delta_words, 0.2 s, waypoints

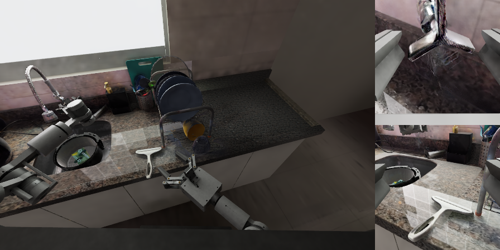R -65 537 295, -72 15 68, 68 0 73, 73. L -681 616 712, -72 26 65, 65 -11 76, 62. Base. Camera 758, 1 75 66, 100 -1 0

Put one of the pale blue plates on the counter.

R right 0 tipaway 0 open 2 L right 23 up 10 near 21 tipaway 0 open 2 B500500500
